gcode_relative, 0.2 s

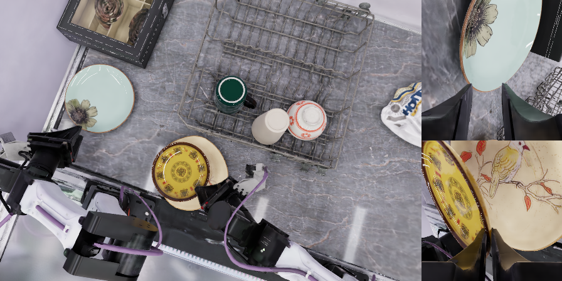R 112 96 92, 44 57 -69, -22 -68 -70, 5. L 141 455 81, 72 24 -65, 67 1 75, 28. Camera 149 86 878, 11 4 -99, 32 -95 0

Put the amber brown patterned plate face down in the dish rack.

T1 G91 G1 X-0.1 Y-0.1 Z-0.6 A-0.1 B-0.2 C0.1 S0.0
T2 G91 G1 X0.0 Y0.0 Z0.0 A0.0 B0.0 C0.0 S26.8
